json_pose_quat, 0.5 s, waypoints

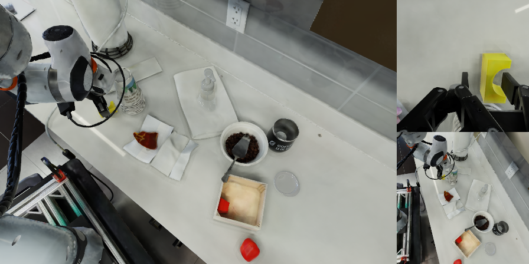R 309 333 44, -1 -1 -100, 24 97 -1, 42. Camera 242 -236 820, 29 33 -90, 75 -66 0
{"arm": {"position": [0.309, 0.333, 0.044], "rotation": [0.002, -0.119, -0.993, 0.003], "gripper": 0.042}}

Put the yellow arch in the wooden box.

{"arm": {"position": [0.314, 0.338, 0.033], "rotation": [0.001, -0.119, -0.993, 0.000], "gripper": 0.002}}
